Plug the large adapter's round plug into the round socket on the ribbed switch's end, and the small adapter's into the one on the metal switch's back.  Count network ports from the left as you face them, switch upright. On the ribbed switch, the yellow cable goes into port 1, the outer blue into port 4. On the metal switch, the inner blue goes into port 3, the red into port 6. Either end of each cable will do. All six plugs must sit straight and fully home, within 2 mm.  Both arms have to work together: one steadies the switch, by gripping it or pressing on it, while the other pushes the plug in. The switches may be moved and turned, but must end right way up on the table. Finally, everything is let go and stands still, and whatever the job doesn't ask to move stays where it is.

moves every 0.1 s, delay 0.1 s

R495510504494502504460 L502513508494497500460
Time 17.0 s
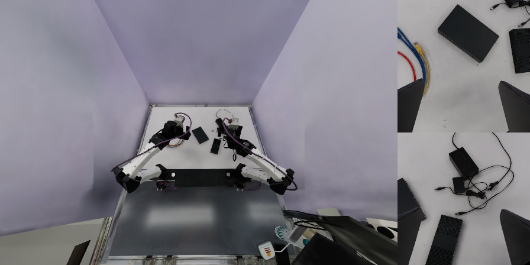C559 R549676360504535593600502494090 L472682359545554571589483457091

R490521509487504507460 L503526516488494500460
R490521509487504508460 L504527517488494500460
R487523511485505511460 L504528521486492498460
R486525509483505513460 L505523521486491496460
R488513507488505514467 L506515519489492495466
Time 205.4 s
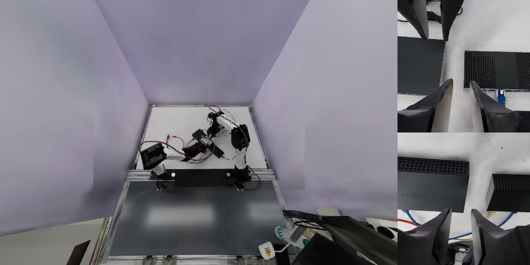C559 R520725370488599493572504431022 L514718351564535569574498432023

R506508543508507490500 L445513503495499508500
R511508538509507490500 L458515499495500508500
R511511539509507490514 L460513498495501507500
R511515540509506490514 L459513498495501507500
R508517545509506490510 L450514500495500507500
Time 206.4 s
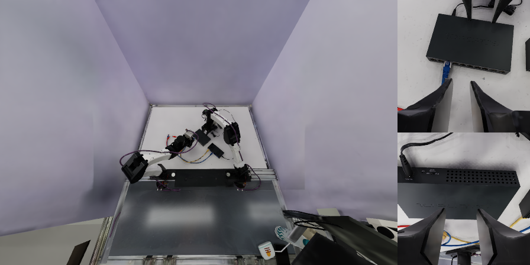C559 R511728380489599491571501429036 L483714362555537575581500441023

R522506529511505491500 L466516493493503506500
R522506529511505491500 L465520492492503506500
R521506528511505491500 L456520496492502505500
R519506525510504492500 L466519493493502504500
R518506521508503492500 L470521491493504504505
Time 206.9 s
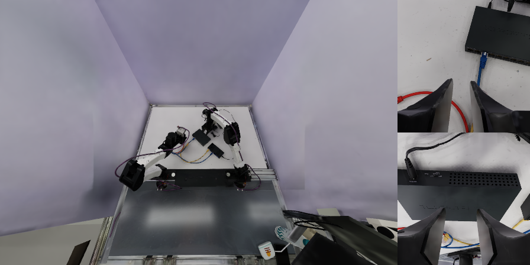C559 R511728382490599494570503428036 L466712367549539578584501446023

R515505515506502493500 L470524491492505504505
R510504508504501494500 L462526495492503503500
R506503503502500496500 L470524493492503503500
R503502500501499497500 L476527491492505502500
R501501498 L477533491491505502500
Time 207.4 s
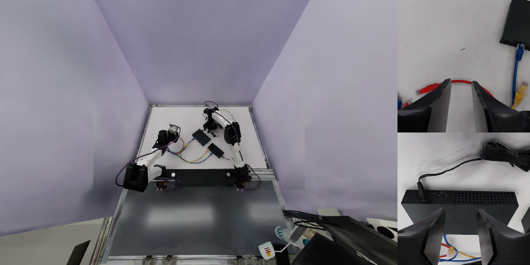C559 R515730387496600501568503427036 L452714371545541580586503450027

R500501497 L468535495491504501500
R500501497 L475531493493503501500
R500501497 L479527494495505500500
R499501497 L482523496497505500500
R499501497 L479524498497504499500
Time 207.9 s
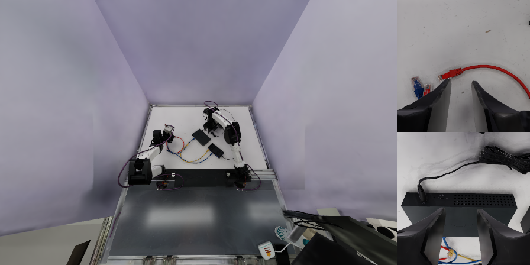C559 R516730387497600501568503427036 L439721374542546578588502452027

R500500498 L480523498496503499500
R500500498 L487517498498505499500
R500500498 L492512498499505499500
L494508499500505499500
L496505500500504499500
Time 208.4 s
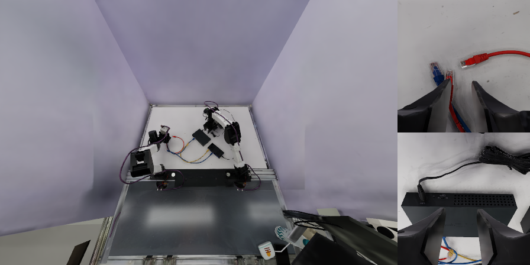C559 R516730387497600501568503427036 L428728375540549578589501454027

L497503501500504498500
L498503500499504498500
L499504499499504498500
L500505498499504498500
L501506497498504498500
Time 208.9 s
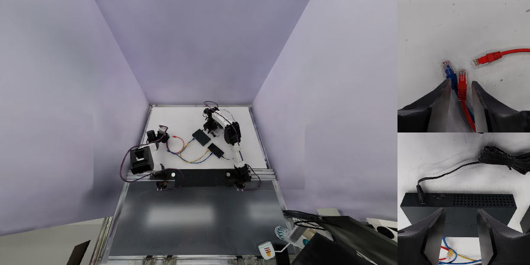C559 R516730387497600501568503427036 L425729377539548578589503454027

L502505497498503498500
L504502497499503497500
L506502496499503497500
L507502495498503497500
L507503494498503497500
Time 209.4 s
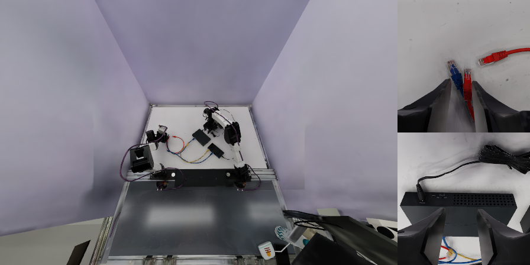C559 R516730387497600501568503427036 L423730377539548579589503454027

L507504494497503497500
L507504494497503497500
L505504494497502498500
L504505495497502498500
L502504496
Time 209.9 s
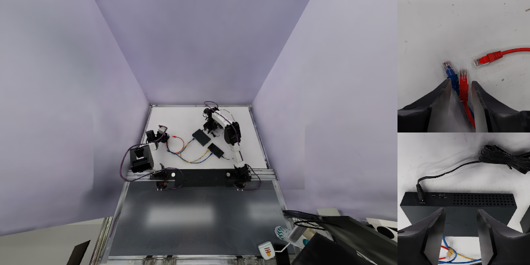C559 R516730387497600501568503427036 L424730377542548577588501452027

L501503497
hold
hold
hold
hold
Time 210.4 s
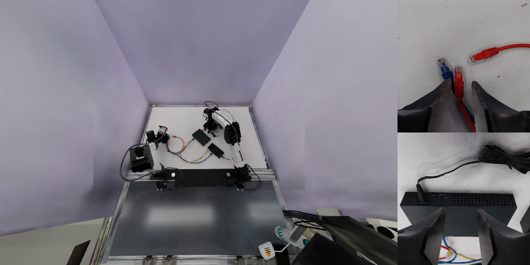C559 R516730387497600501568503427036 L425731376543549576587499451027

L499499501
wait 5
L497502499497497503496
L495506497494494504500
L494509497494494504500
L495511497495495504500
L497511498497497503500
L499512498498498502500
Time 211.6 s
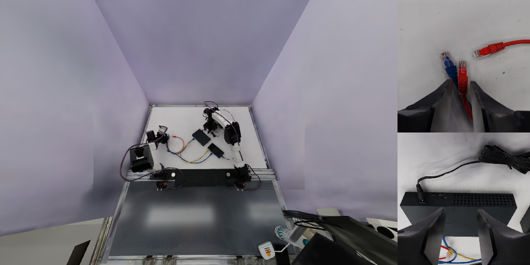C559 R516730387497600501568503427036 L423732375540552575589499454024

L499514498498498502500
L499515499499498502500
L500513498499498502500
L500511497
L501509496
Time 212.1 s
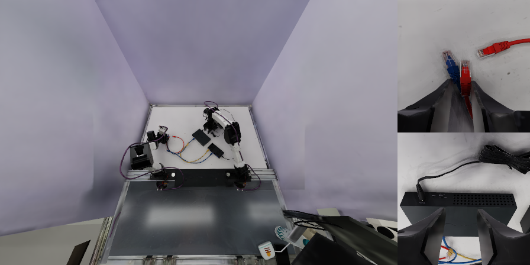C559 R516730387497600501568503427036 L423735376539553575589499454024

L501508496
L501509495
L501509495
L501508495
L501505497
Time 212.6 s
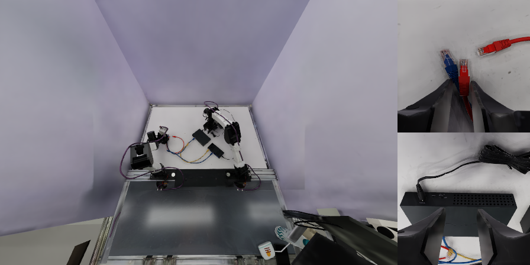C559 R516730387497600501568503427036 L423736375538554575589500455024

L500502499
hold
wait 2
L502498499
L503496499
L503496499500500500476
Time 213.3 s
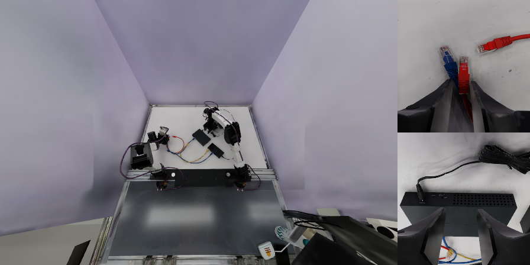C559 R516730387497600501568503427036 L423737375537555575590501456024

L502496499500500500476
L501496499500500500485
L501497499500500500490
L501497499500500500490
L501497499500500500490
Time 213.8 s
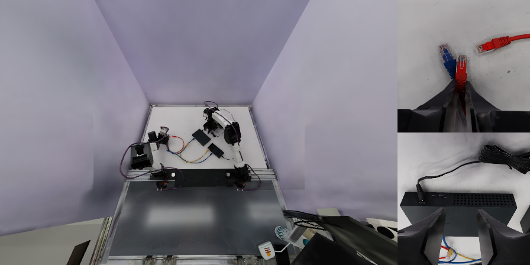C559 R516730387497600501568503427036 L423737375537555575590501456011

L501497499
L500497499
L500492499
L500488499
L502476500
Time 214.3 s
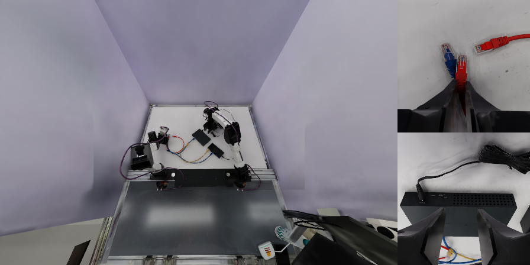C559 R516730387497600501568503427036 L424736374537555575590500456011

L503465501501501499490
L504448503501502499490
L506436503501503499490
L509429500500504499490
L512429496498505498490
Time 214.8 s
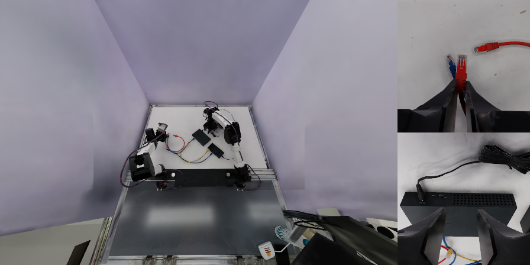C559 R516730387497600501568503427036 L424719375537552577589503455010

L518434491496506497490
L522438488495507497490
L530441485496510496490
L535441483497512495490
L543445481498514495490
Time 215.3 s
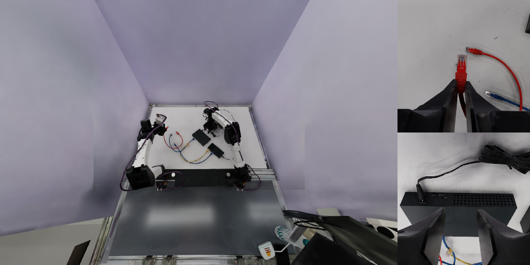C559 R516730387497600501568503427036 L431692374542551575586504449010

L550448479499516495490
L552461477499514495490
L548472477499510495490
L543480479499507496490
L540487482500503497490
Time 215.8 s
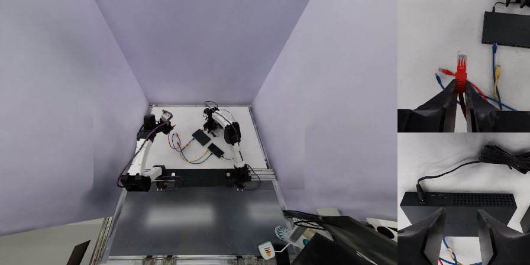C559 R516730387497600501568503427036 L450677365557549565575501434010

L539490485501501498490
L538492487502500498490
L524495495502498498490
L523498498502497498490
L527499499502497498490
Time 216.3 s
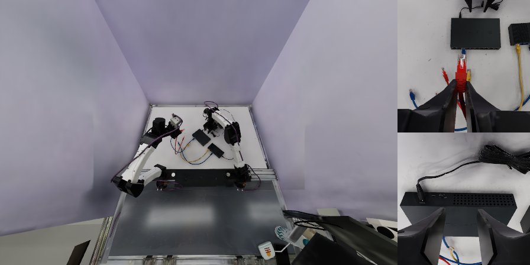C559 R516730387497600501568503427036 L466675356563549560569499427010

L537498494503499498490
L529495498504499498490
L526497500505497497490
L528501501505497497490
L537505496505499497490
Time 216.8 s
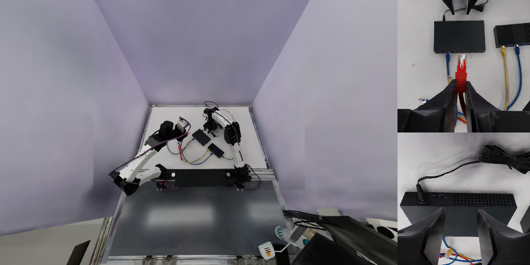C559 R516730387497600501568503427036 L477677350565550557566499425010

L538513496505500496490
L533520502505497496490
L528528506504496496490
L522532509504496496490
L517532512505496495490
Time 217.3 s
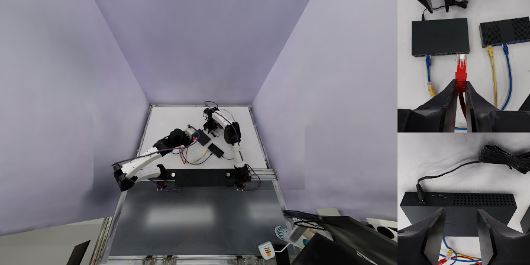C559 R516730387497600501568503427036 L488688343567551554562500422010

L512533515505496495490
L510533515505497495490
L510533515505498494490
L509533514505498494490
L509519514505498494490
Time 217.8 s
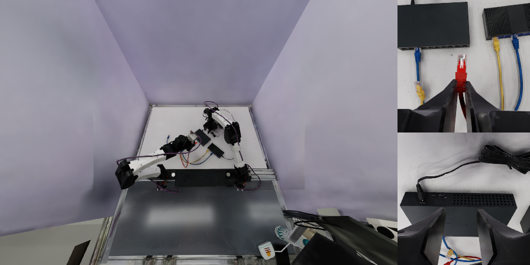C559 R516730387497600501568503427036 L489706344566552555564501423010

L504516518506499494490
L500516523506499493490
L494525526505499494490
L491527527504500496490
L495519527505502496490
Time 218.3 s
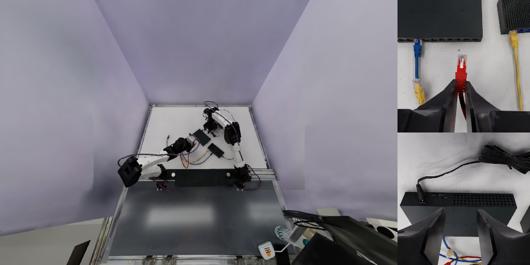C559 R516730387497600501568503427036 L486720348564551558567500426010

L498508526507504495490
L500504523507504495490
L501502517506505496490
L504503513506504496490
L507503511505504497490
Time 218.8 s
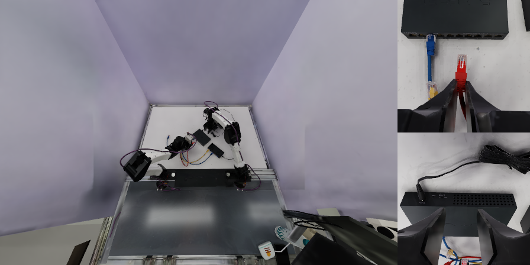C559 R516730387497600501568503427036 L483726355564549559568499426010

L507505509505503498490
L506505509504503498490
L506504509504502498490
L506505508504502498490
L505504508504502498490
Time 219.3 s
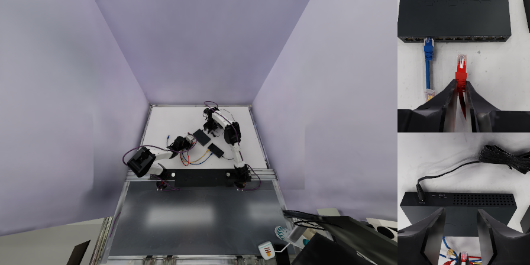C559 R516730387497600501568503427036 L484729356566548558567499425010

L503502507504502498490
L503499506504502499490
L502498505504502499490
L502498505503502499490
L502499505503502499490
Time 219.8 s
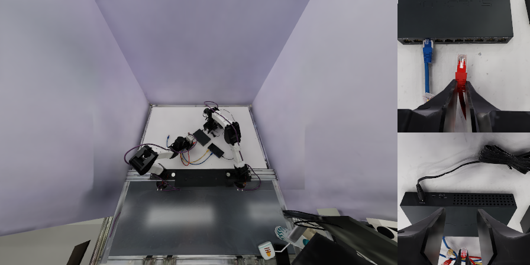C559 R516730387497600501568503427036 L485730357566547558566499425010

L501499504
L500500503
hold
hold
hold
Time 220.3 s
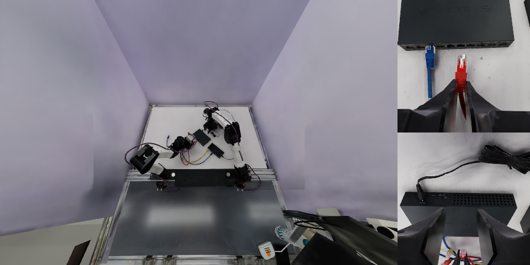C559 R516730387497600501568503427036 L485730358568545558565501424010

L499502499
L499502499
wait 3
R500508500 L500504500499499500490
R500516500 L500507501499498500490
R500523500 L501510501499497500490
R499524501 L502508503500497500490
R498518503 L503503504501497499490
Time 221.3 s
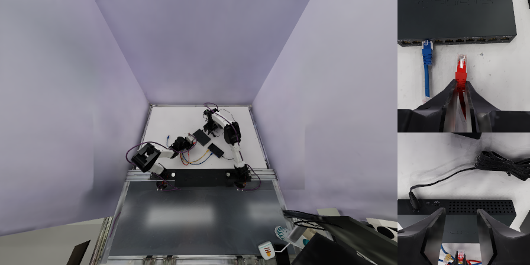C559 R516734386498600499568501427036 L485733358567547557565500424010

R496513501 L504501506501496499490
R494510500 L505502506501495498490
R495508498 L506504507501495498490
R496505498 L507503507501495498490
R496503498 L506499507502496498490
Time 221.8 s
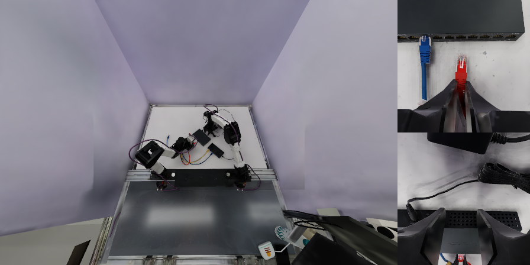C559 R516738386497600501568503427036 L485737359566548558567499425010

R496502498 L507496508502496498490
R496502498 L507497508501495498490
R496502497 L507497508501495499490
R496502497 L507498508501495499490
R497502498 L507498508500496500490
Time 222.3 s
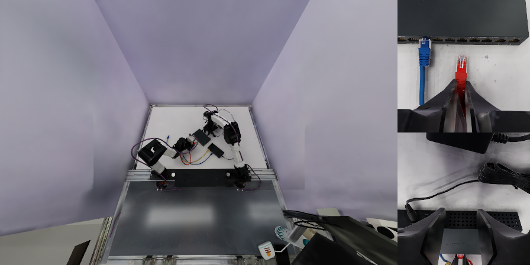C559 R516738386497600501568503427036 L486738360565547560568499427010

R499501499 L506499508500496500490
L505499506499496500490
L504499505499497500490
L504498504
L503499504
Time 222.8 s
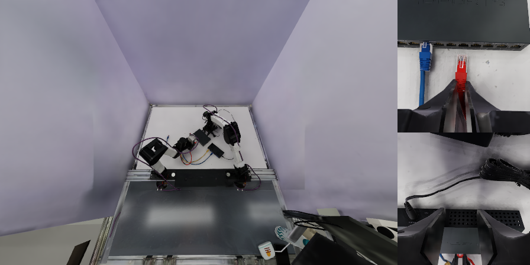C559 R515738385497600501568503427036 L487738361564546561570499428010

L504499504
L503499503
L502499502
hold
hold
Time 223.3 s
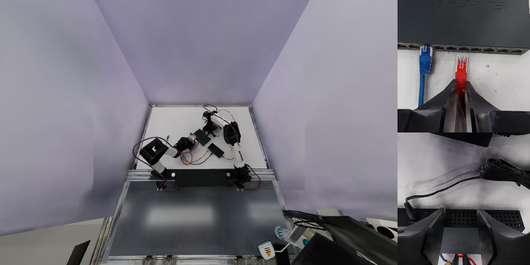C559 R515738386497600501568503427036 L488738362563547562571499429010

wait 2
L500498500
L501498500501500500490
L501498500
L501498500502500499490
L501498500
L502498500
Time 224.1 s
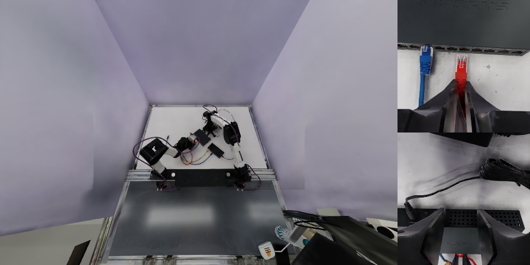C559 R515738386497600501568503427036 L488738362562547563571499430010

L502498499
L502497500
L501498500
hold
hold
L498502499
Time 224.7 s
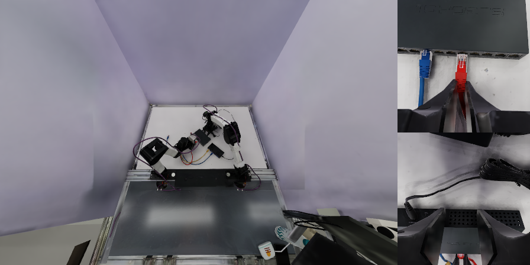C559 R515738386497600501568503427036 L489736362563545563571499430010

L498503498
L498503498
L498503499
L499502499
L499502499
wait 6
L501501501
L501501502
L502501502
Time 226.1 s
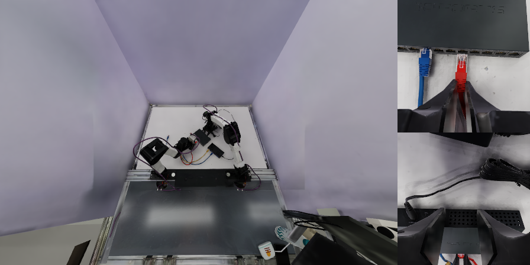C559 R515738386497600501568503427036 L489737362563545563571499430010

L503499503
L504498504
L504498504
L504498504
L505497505
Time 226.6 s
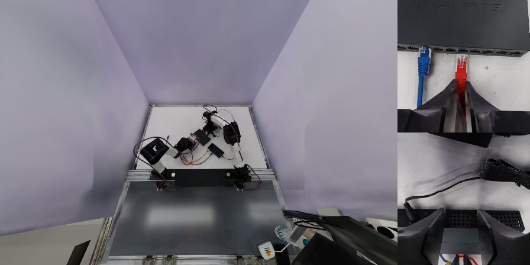C559 R515738385497600500568502427036 L489738362563546563571499430010

L505497505
L506497505501500499490
L506497506
L506496506
L506496506
L506496505
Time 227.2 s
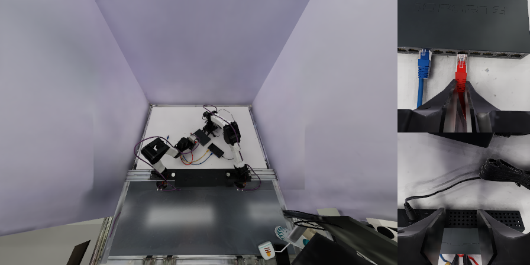C559 R515738385497600500568502427036 L489738362563545563571499430010

L506496505
L505496505
L505496505
L505496505
L505496504
L504496503
L502497502
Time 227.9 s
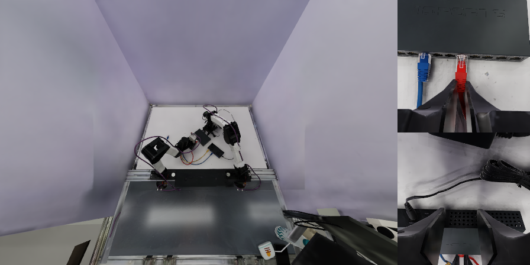C559 R515739386497600501568503427036 L490737363563545563571499430010

L501497501
L501498501
L501498501
L501498501
L501497501
L501498501
L501498501
L501498501
L501498501
L501498501
L502498502
L503498503
L504498504
L505498505
L506498506
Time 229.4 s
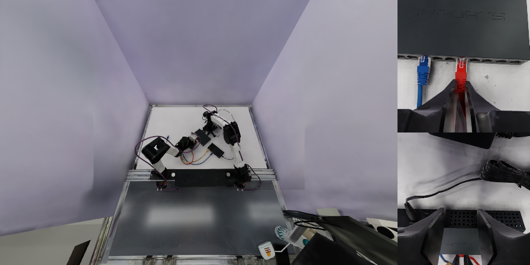C559 R515739386497600501568503427036 L491737364563545563571499430010

L507498507
L508498508
R498500498 L508497508
R496500497 L508497508
R495500495 L508498507
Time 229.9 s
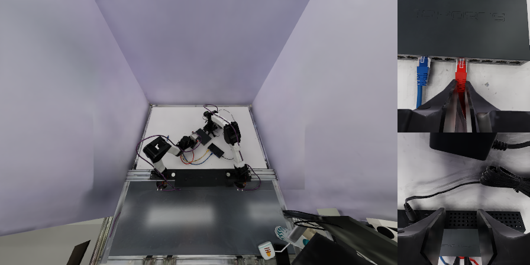C559 R517739387499600503568503426036 L492737365563545563571499430010

R494500494498498502500 L508498507
R493500493497498502500 L508498507
R493500493497498502500 L506498505
R494500493497499502500 L504498504
R494500493497499502500 L505498503
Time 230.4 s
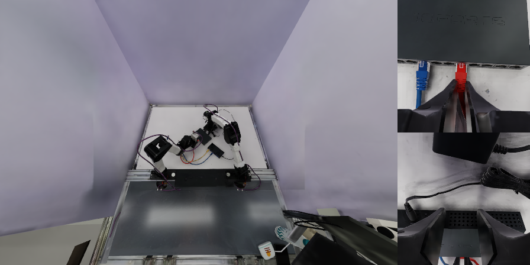C559 R517739388499600503568503426036 L494737367563545563571499430010

R494500493498499502500 L504498504
R494500493498499502500 L505498504
R494500493498499502500 L505498504
R494500493498499502500 L504498504
R494500493498499502500 L504498503
R495500494498499502500 L504498504
R495500494498499502500 L504498504
R495500494498499502500 L504498504
R495500494498499502500 L505497504
R495500494498499502500 L504498503
R496500495498499502500 L504498503
R498500497498499502500 L503498502
R500500499498499502500 L502498502
R502500500498499502500 L502497501
R503500502498499502500 L502498501501501499514
R504500503498499502500 L502498501501501499513
R505488504 L502498501500501499512
R511477509
R521464510503500496500 L499495499
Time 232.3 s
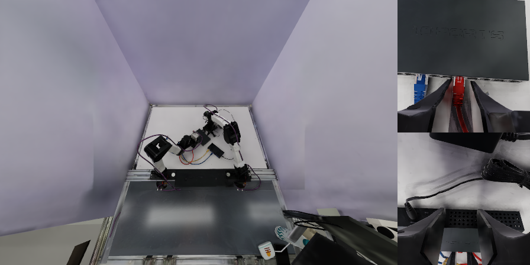C559 R514738386493600498569503427036 L494736367563544564571499430022

R529457507503501495500 L498491498
R533465505503502494500 L499489498
R544464502505503493500 L499482497
R551460501508503493500 L498476497
R559455499510503493500 L498473497
